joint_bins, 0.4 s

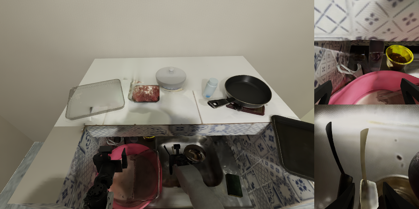R joints -9 3 16 48 -10 -20 -11, 586 -75 34, 60 4 -80, 6 -100 0, 37. L joints -30 3 4 -125 4 26 0, 453 256 415, 93 2 -35, 2 -100 0, 89. Torso joints -100. Base. Camera 159 60 1032, 69 0 -72, 0 -100 0

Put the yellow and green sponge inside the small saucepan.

135 127 128 144 128 116 127 108 128 128 128 128 128 128 128 253 128 128 128 128
